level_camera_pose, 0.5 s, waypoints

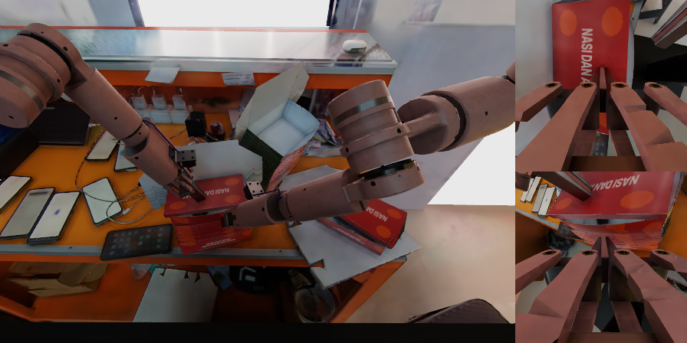R -62 421 267, -57 75 34, 81 43 41, 0. L -128 413 328, 31 94 13, 22 6 -97, 0. Base. Head 0 46. Camera 595, 0 72 69, 100 0 0
R485605317443575534581543541000 L468603332531594513522506403000 B500500500 E500500

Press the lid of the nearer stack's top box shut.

L468604332531594512523505403000 E500499
